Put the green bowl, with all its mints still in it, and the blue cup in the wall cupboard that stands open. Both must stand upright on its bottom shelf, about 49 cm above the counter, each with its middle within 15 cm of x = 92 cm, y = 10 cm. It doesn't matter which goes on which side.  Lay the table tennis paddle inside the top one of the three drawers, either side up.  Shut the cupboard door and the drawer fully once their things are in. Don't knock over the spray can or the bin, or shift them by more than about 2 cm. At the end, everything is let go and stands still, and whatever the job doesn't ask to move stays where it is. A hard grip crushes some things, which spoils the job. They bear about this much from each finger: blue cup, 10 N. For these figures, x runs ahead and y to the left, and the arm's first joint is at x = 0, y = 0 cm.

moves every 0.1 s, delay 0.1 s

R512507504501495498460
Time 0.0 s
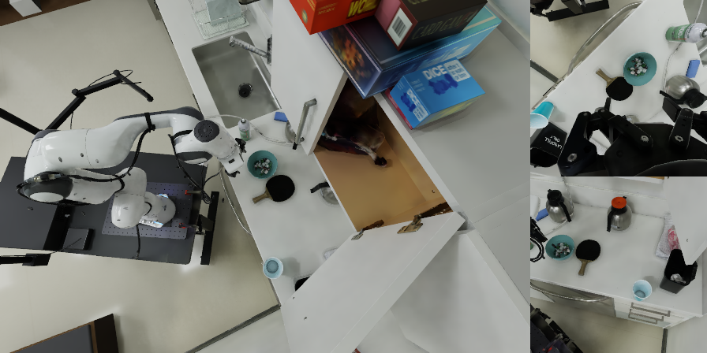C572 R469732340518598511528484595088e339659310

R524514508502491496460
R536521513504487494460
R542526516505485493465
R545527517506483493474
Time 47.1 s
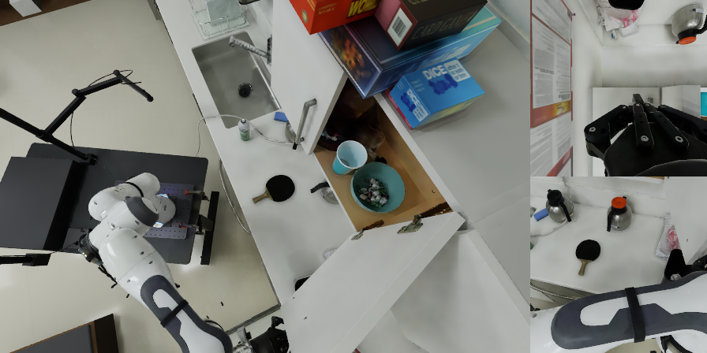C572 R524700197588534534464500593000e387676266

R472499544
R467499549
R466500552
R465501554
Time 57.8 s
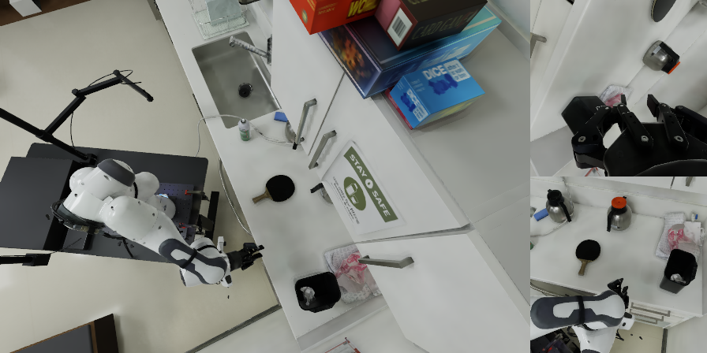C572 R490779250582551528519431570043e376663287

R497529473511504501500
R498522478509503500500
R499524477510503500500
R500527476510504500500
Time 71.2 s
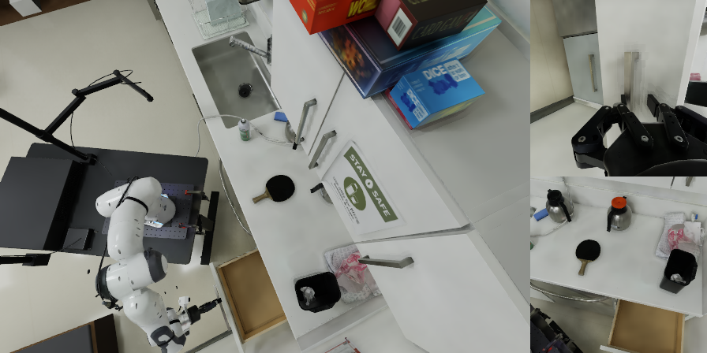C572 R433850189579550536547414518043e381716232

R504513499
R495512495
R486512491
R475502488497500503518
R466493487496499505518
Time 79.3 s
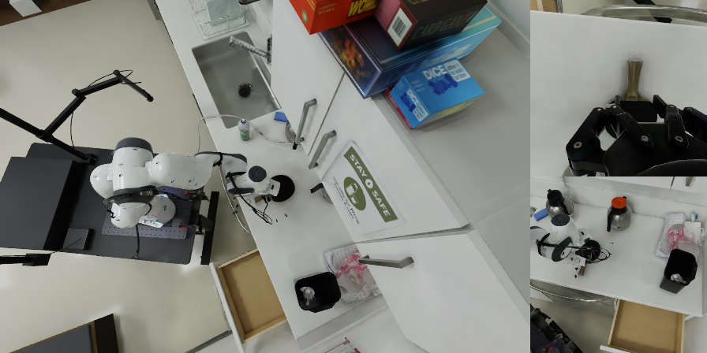C572 R491803323505600501453501588061e394669307

R498499500
R498499500
R498499500
R498499501
R498499501
R498499500
R498499500
R498499499
R498499499
R498499500
R498500500
R498500500
hold
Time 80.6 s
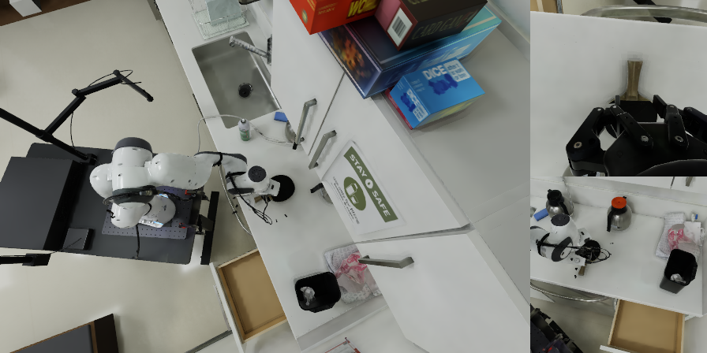C572 R491803323505600501454501589061e393668307

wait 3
R499513500501501501500
R499526501
R499536501
R502541502
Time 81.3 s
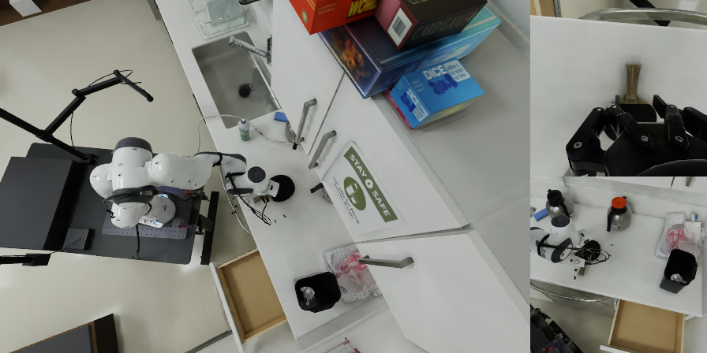C572 R489805322503600502454500589061e394669307

R505540503501501500500
R507531503
R508525502
R510521502
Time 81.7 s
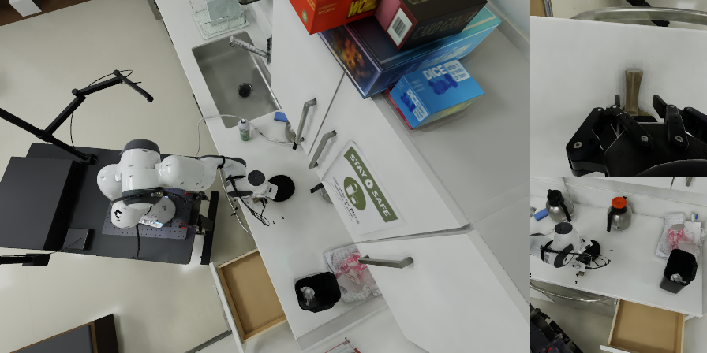C572 R487815323502600502454499589061e399672307

R511519502
R511516503
R511516503
R511516503
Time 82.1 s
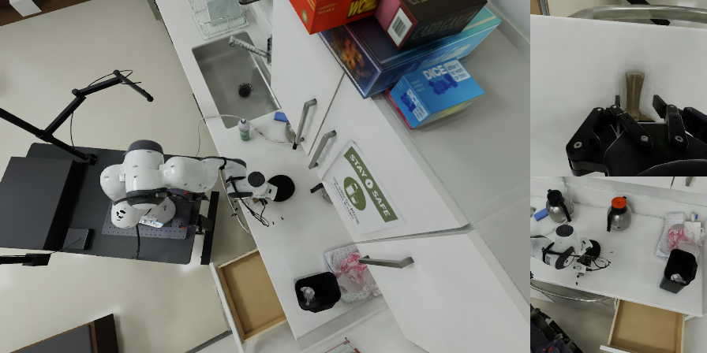C572 R487817323502600502454499589061e401673307

R511517502
R511518502
R511516502
R512513502
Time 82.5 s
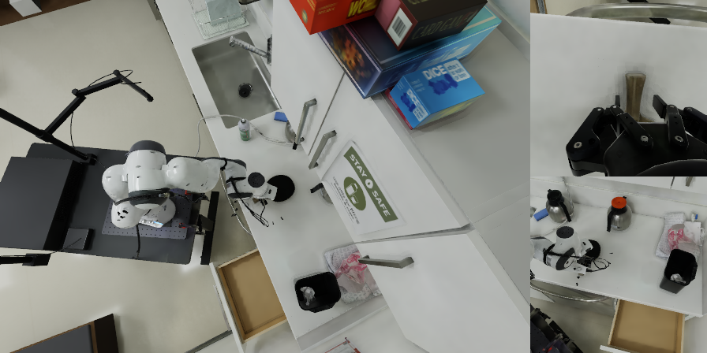C572 R487820323502600502454499589061e402674308

R512510502
R512509502
R512508502
R512508502
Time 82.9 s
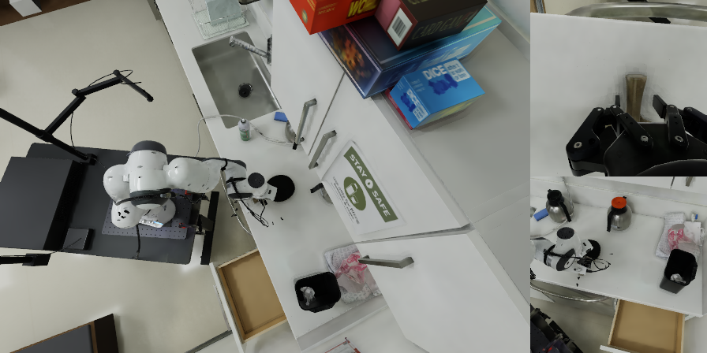C572 R487821323502600503454499589061e403675308

R511508502
R508506501499501499460
R505504500499501500460
R502501500499501500460
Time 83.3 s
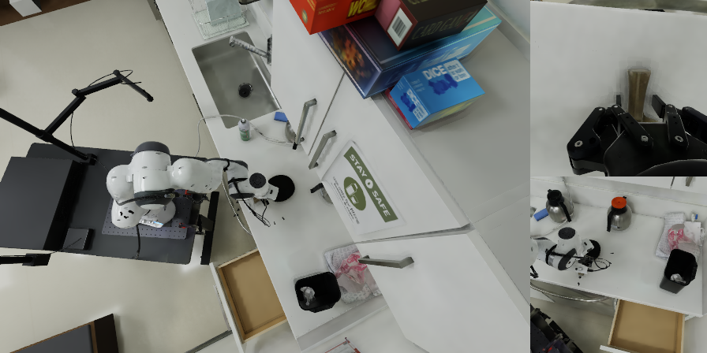C572 R490823323503600503455499589053e405676308

R500499499499501500460
R497497499499500500462
R496497499499500500463
R496497499500500500463
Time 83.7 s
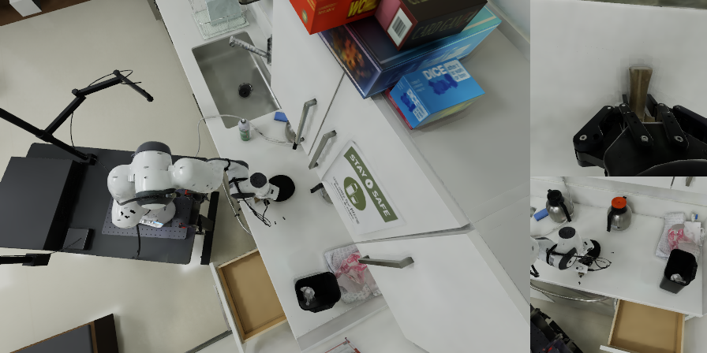C572 R491823323503600502455500589037e405677308

R496497499500500500463
R496497499
R496497499
R496497499
R496497499
R496497499
R496497499
R496497499
R496497499
R496497499
R497497499
R499497499
R500497499
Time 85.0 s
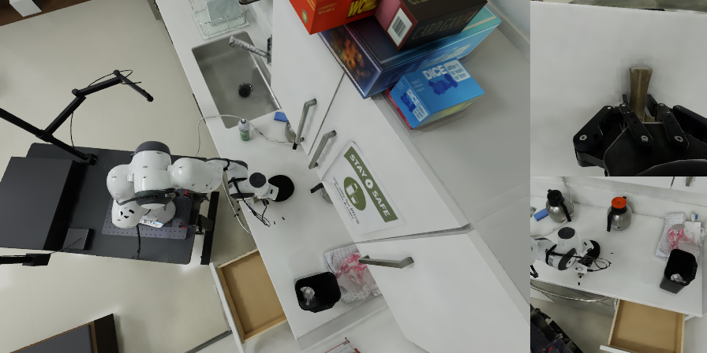C572 R489823323503600502455499589037e405676308

R502497499
R502498499
hold
hold
